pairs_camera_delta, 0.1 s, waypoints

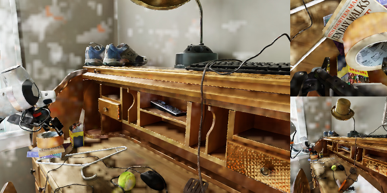R -417 168 908, 20 79 59, -88 -12 45, 83. Camera 453, 1 -98 -18

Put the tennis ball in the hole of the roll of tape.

position x=+40 y=-42 z=-54 rotation rx=-4.5 ry=+13.2 rz=+3.4 grip=+1
